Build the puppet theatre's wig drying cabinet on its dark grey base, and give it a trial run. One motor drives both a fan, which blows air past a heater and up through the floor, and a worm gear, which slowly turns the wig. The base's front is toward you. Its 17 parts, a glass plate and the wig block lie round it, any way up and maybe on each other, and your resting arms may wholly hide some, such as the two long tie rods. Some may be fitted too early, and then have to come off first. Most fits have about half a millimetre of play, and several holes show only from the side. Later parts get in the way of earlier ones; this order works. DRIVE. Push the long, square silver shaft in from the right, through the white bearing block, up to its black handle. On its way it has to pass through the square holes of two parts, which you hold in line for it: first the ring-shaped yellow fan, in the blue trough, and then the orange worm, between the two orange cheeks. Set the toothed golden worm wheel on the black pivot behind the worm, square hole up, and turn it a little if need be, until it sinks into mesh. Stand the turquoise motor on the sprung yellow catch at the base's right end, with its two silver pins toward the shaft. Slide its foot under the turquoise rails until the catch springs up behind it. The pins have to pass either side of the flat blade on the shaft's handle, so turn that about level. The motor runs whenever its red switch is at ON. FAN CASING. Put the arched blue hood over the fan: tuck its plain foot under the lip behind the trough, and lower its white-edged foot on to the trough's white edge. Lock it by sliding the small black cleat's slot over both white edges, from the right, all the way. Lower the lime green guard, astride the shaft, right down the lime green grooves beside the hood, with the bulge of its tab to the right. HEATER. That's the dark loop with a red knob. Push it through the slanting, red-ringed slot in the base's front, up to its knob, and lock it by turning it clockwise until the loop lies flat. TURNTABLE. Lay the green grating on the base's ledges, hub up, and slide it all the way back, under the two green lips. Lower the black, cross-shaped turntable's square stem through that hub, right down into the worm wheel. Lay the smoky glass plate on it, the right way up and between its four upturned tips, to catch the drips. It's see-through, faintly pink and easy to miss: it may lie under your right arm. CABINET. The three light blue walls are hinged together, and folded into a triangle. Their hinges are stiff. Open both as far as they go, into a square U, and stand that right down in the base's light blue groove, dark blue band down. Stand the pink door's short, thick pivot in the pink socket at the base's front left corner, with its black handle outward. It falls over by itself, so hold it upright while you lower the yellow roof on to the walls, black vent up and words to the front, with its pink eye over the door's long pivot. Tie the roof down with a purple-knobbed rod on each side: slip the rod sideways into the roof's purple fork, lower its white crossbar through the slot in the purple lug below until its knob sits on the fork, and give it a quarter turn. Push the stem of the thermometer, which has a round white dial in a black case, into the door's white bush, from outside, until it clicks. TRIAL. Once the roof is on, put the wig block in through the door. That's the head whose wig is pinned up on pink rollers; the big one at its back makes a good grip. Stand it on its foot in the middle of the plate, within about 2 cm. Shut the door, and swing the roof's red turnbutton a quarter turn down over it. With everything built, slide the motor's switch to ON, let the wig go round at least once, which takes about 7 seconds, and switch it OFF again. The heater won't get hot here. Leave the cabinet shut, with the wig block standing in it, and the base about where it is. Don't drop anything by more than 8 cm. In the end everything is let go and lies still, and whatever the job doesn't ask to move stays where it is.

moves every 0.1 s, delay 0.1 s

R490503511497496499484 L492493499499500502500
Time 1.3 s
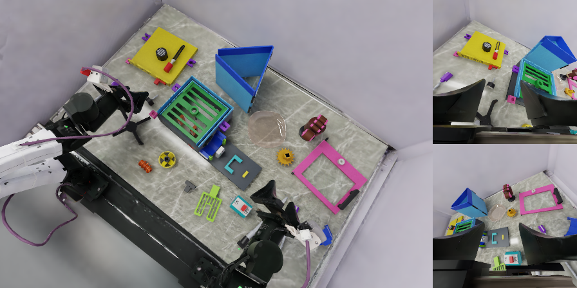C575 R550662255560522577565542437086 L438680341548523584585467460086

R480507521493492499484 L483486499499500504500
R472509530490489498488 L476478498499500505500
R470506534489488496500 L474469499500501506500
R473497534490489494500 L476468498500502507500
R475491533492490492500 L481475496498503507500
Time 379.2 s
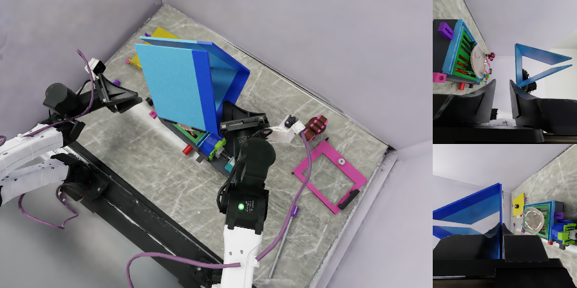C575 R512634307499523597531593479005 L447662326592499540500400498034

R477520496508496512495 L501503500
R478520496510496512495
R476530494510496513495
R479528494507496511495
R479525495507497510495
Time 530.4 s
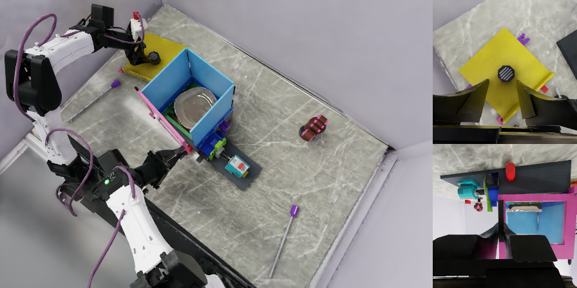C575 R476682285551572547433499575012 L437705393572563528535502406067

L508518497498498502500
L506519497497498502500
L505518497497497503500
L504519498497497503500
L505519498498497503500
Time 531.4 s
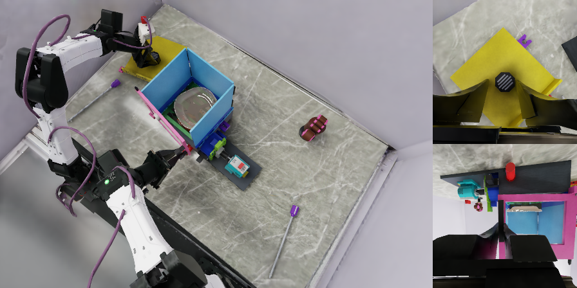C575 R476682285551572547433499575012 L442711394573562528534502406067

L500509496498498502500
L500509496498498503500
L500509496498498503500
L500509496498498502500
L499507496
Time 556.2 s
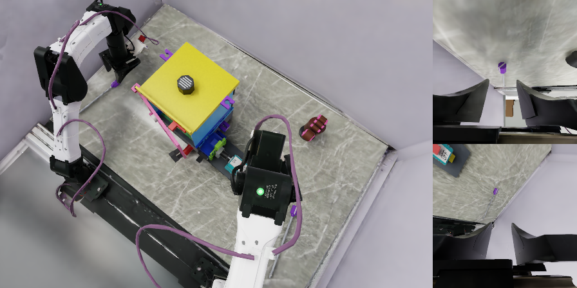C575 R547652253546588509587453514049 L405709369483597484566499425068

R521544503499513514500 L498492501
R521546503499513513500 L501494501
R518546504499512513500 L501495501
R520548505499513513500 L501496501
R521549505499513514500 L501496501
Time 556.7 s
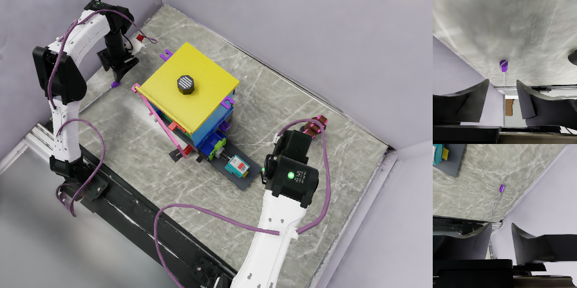C575 R554666250533594496594467501049 L404708369483597484567499426068

R520548504499513513500 L501496501
R520548502498513513500 L501496501
R520549501498513513500 L501498501
R519547501498513513500
R520548500499514513500
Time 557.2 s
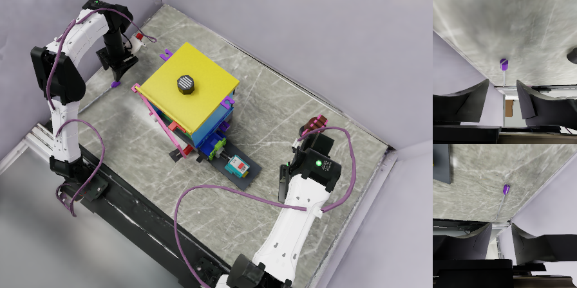C575 R562681249517597484597480486049 L404706369483597485567500426068

R521546501499514513500
R520542503500513511500
R520537504501512510500
R515531503501510509500
R513525503502509508500
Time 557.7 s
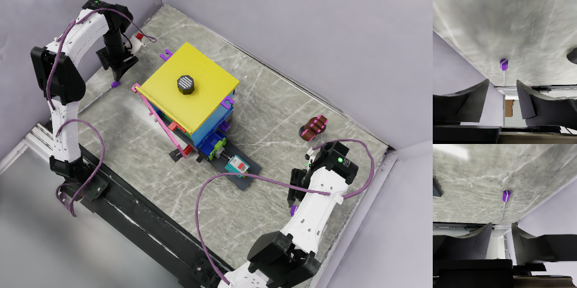C575 R569697246500597475595493471049 L404706369483597485567500426068

R511521503502508506500
R507516502502506505500
R505514500501505505500
R504512500501504505500
R505512500501505505500
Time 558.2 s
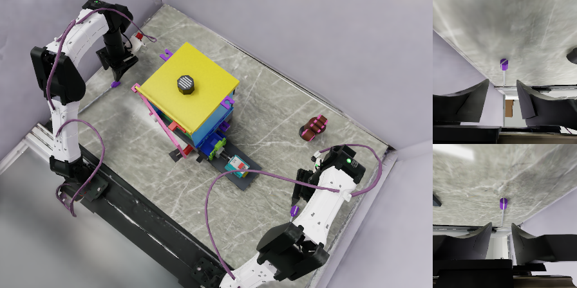C575 R573703247494597475593497464049 L404706370484598485567500426068

R504513499501505505500
R504513498500505506500
R503511498500504505500
R502509499501503504500
R500506499501502504500
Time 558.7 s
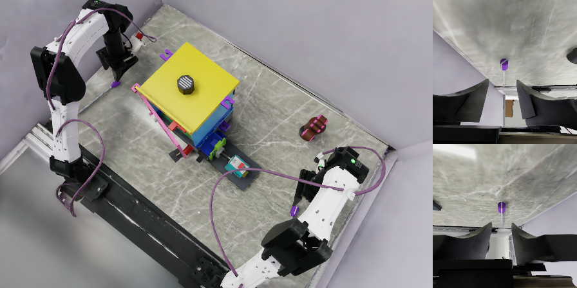C575 R575706246490596474592499461049 L404706370484598485567500426068

R499504499501502503500
R499504499501502503500
R499504499501502503500
R499504499501501503500
R500504500
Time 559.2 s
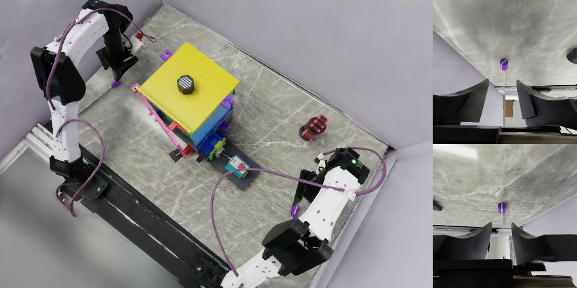C575 R575707246488596475591500459049 L404706370484598485567500426068

R500502500
hold
hold
hold
hold
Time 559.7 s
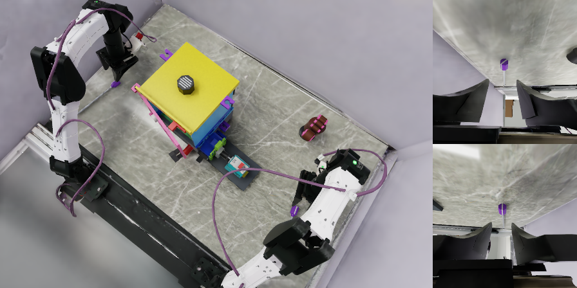C575 R575708246486596475591502458049 L404706370484598485567500426068

R499509497501500498500 L499509498496499503478
R498519493501501497500 L497517496493499507478
R497527491501501497500 L496524494491499509484
R500524494503502495500 L493526490490499510500
R506511501505502493500 L494518489492499508500
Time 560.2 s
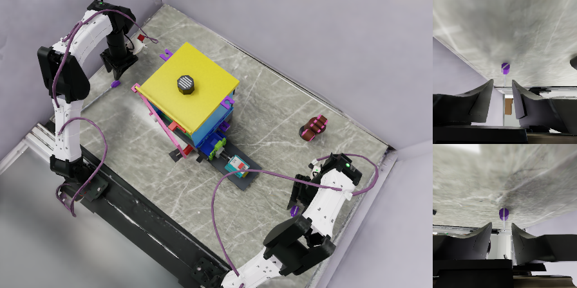C575 R572714243483594472591504458049 L404709371481597483568500426046

R508506504506501492500 L496512492495500506500
R507504504505501493500 L498509494496500505500
R505505501504501494500 L498511494496501504500
R504503500503501495500 L498511494496501504500
R504499501503501495500 L498511494497501503500
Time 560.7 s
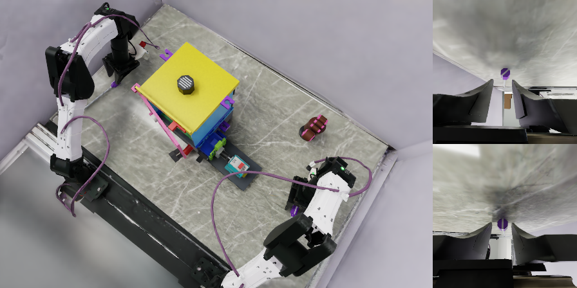C575 R572721242485595474591503458049 L402715369476594477569500427046

R504496501503501495500 L499512494498501503500
R504495501503500495500 L499514494498501502500
R504495501502500495500 L499516494498501502500
R504495501502500495500 L499513495
R504495501502500496500 L499510496
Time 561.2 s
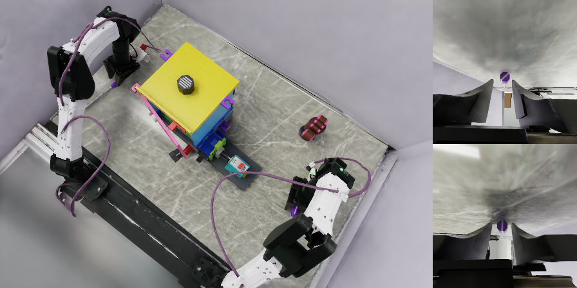C575 R572722243486596475591502458049 L402718369475594476569500427046

R503495500501500497500 L499508495
R502496500 L499506495498501502500
R501498499 L499506495498501502500
L499505495498501502500
R499500499 L499504495498500502500
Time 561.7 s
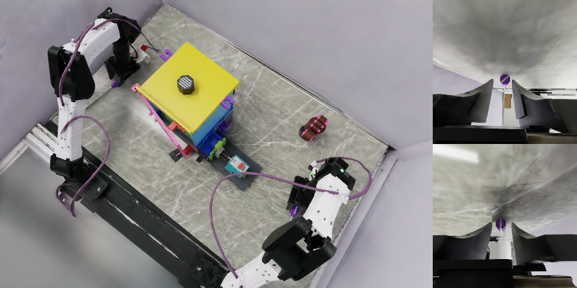C575 R574721243489597477591500458049 L402719368475594477568500427046

R498500499 L500503496
L500502498
L500502499
L499502499
L499502499
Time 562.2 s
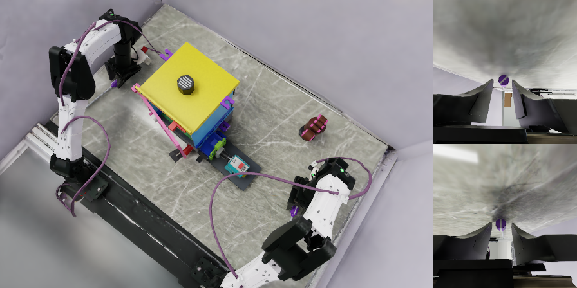C575 R574721243489597477590500457049 L402720368474593476568500427046

hold
hold
hold
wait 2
R499501499500500501460 L500499500500500500463
R500501499500501500460 L500499500500500500463
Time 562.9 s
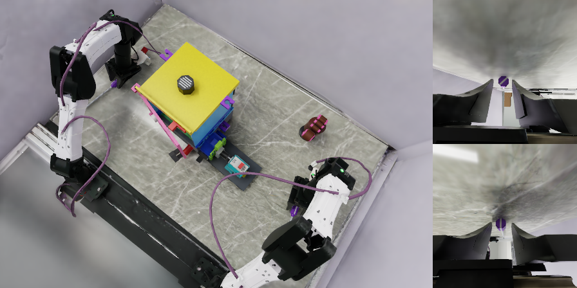C575 R574721243489597476590500457044 L402720367473593475568500427040

R500501500500500500471 L500500500500500500474
R500501500500500500488 L500500500499500500488
R500500501500500500488 L500499500499500500488
R500501500500500500488 L500499500500500500488
hold
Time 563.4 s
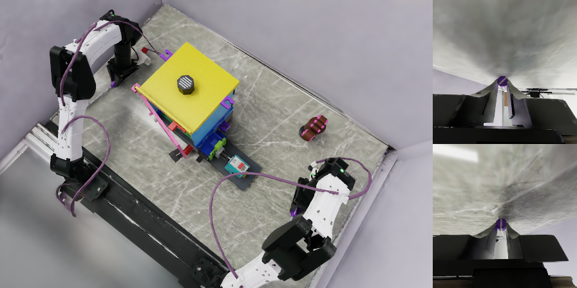C575 R573721243489596476590500457022 L402720367473593475568500427021

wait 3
R500487501 L501486501505500498490
R500474501501500500490 L501473501509501497490
R496453505507497498490 L506452501514502493490
R495434512514495495490 L513431503520504488490
R492420519522492492490 L520415506525507483490
R489416522525490492490 L524411505526509480490
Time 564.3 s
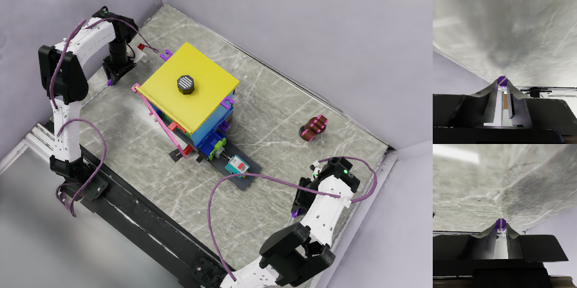C575 R573711243491598481591500458022 L402711366476596483568504427021

R484422523525487494490 L526416502524511479490
R481430524524485495490 L526423500522511480490
R482432526524484495490 L526427499520512480490
R484429528526485494490 L526425499521512480490
R485423529527485493490 L528420500522512479490
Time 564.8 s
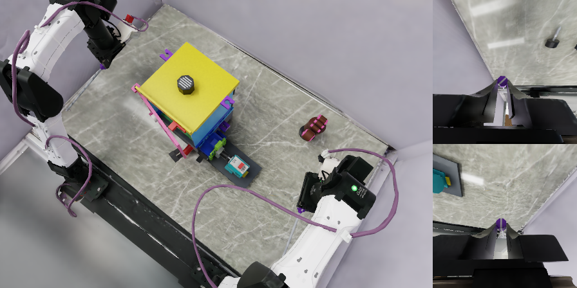C575 R568682248502600508595500468022 L409682366497599511563510423021

R484422529528485492490 L528414499524512478490
R482422529528484492490 L531418497522514477490
R481424528527484492490 L534425495520515476490
R482431527525484494490 L535441494516516477490
R483438526523485494490 L535454494513516479490
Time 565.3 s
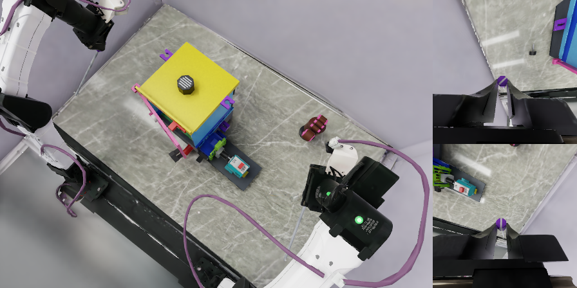C575 R564655256510592538598498480022 L418657366522592531558513420021

R483447524521486496490 L534461494511516480490
R479454528520483497490 L538461497512517478490
R475457533521481499490 L542459498513518475490
R479467532518482499490 L537461499514516478490
R477476537517480502490 L541460499514517476490
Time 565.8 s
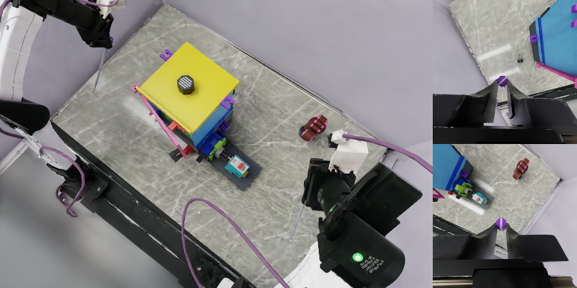C575 R557636262508580559600496492022 L427651364543586529549504413021

R475484542516478504490 L544462498514519474490
R470489549517474506490 L550465497513521472490
R466490552519472507490 L552466496513522471490
R465489554520471507490 L554464496513523470490
R466488556522471506490 L554460495514523469490
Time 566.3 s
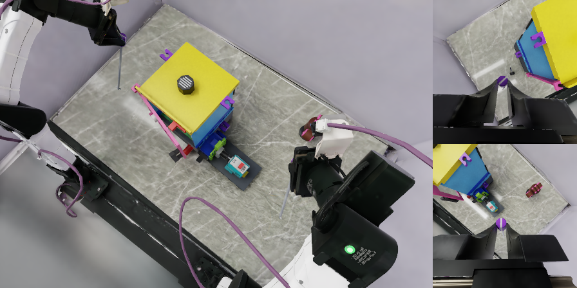C575 R548632270491573568599503511022 L438648363563574524538498408022

R467492557522471507490 L551458495514523469490
R467492557523471507490 L548458494514522470490
R466494556523471507490 L541459493514519473490
R465497556524471507490 L535461492513516476490
R466500554523472508490 L525464492512512481490
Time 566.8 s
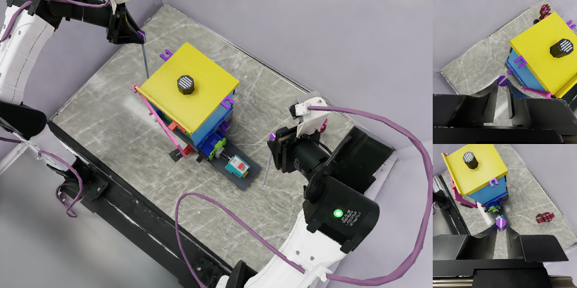C575 R535632286461557573591510541022 L454645363584553511517494402022

R469501550523474507490 L517464493511509485490
R475497543522478505490 L511465493510507488490
R479496537520481504490 L508467492510506490490
R481494533519483504490 L507469492509506491490
R483495530517485503490 L506470492509505491490
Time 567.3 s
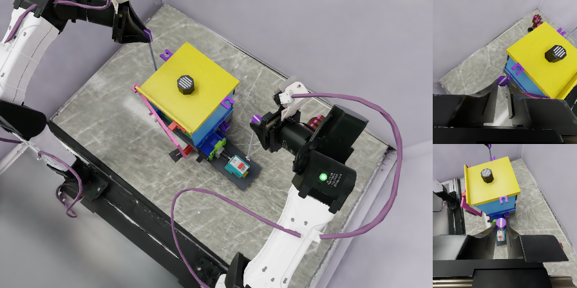C575 R526635297442542569579510560022 L458643362588546508512494401022

R485498526515486503490 L505472493509505492490
R487499523513488502490 L504479495507503494490
R488499521512489502490 L504491499504502497490
R489500520511489502490 L503502502
R488500519511489502490 L501509504
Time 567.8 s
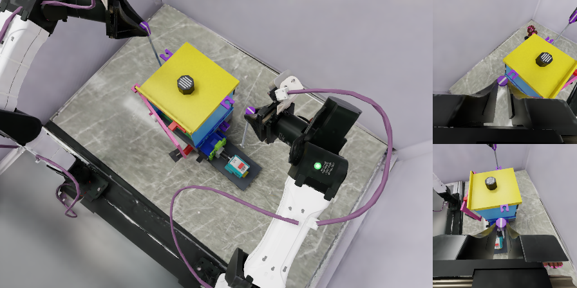C575 R523635302435535567574507567022 L459633360593537508507503400022

R488501519511489503490 L500510504497499502490
R489498517511490502490 L500510504497499502490
R491496515510492501490 L500510504497499502490
R492497513509493501490 L499509504497499501490
R494498512508493501490 L499507503
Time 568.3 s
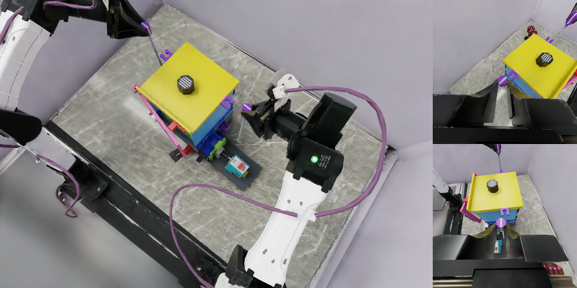C575 R522635304431531566570506571022 L459634360593537508507503400022

R494498511508494501490 L499505502
R494498511507494501490 L499501501
R495498509506495500490
R496498507505496500490
R498497504504498499490
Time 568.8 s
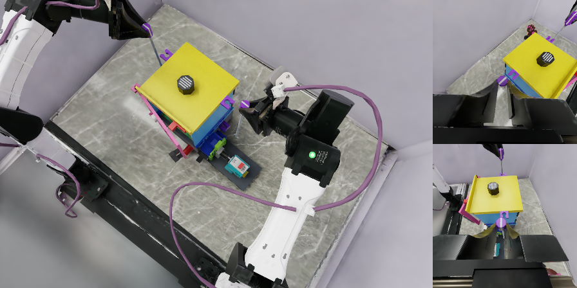C575 R520636307428528564567504574022 L460635360592538507507501400022

R500492501504499499490
R500492499
R500493498
R500495498
R501497498
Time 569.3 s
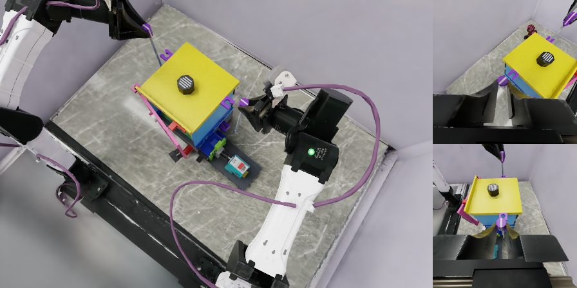C575 R520636308427526563566501575022 L460635360592538507507500400022

R500498498
R500499498
R500499498
R500499498
R500499498
R500499498
R500499498
R500499498
R501499498
R500499498
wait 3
R501502500
